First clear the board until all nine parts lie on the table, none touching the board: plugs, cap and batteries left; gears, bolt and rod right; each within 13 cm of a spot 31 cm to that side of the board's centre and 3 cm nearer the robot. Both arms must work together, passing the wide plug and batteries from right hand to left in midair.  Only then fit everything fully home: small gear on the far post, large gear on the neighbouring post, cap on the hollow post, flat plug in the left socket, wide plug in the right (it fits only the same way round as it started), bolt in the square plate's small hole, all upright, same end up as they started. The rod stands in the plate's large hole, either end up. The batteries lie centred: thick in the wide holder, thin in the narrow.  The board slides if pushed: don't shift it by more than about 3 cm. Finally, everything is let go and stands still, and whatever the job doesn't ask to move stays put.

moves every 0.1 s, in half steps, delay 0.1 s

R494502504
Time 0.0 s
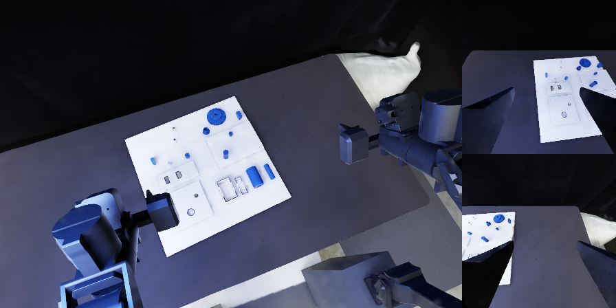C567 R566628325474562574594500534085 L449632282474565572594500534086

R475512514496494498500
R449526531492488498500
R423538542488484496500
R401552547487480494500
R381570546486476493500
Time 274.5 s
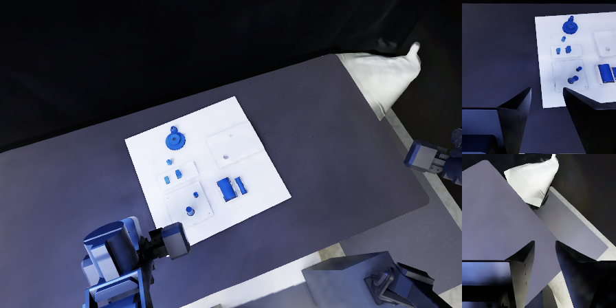C567 R621654314519581555594501466028 L453654268479582553593501535042

hold
hold
hold
hold
hold
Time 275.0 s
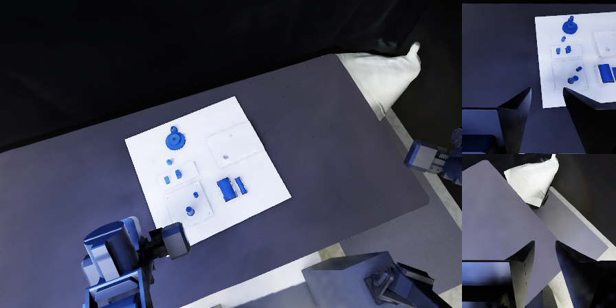C567 R621654314519581555594501466028 L453654268479582553593501535042

done
